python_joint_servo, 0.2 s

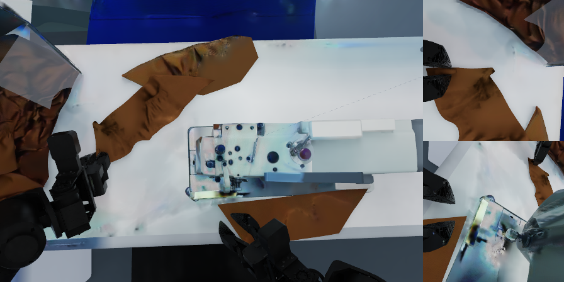R joints 28 -36 22 -142 -44 54 -18, 221 -44 43, 42 48 -77, 50 -83 -25, 27. L joints 5 49 -18 -117 90 40 60, 378 280 17, 47 9 -88, 15 -99 -1, 9. Camera 321 20 862, 11 -3 -99, 0 -100 3
right.servo_j([0.486, -0.632, 0.392, -2.478, -0.764, 0.937, -0.314])
right.gripper.move(0.027)
left.servo_j([0.091, 0.850, -0.313, -2.051, 1.576, 0.690, 1.054])
left.gripper.move(0.009)

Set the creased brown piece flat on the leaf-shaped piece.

right.gripper.move(0.028)
left.servo_j([0.092, 0.854, -0.310, -2.056, 1.572, 0.690, 1.053])
left.gripper.move(0.000)
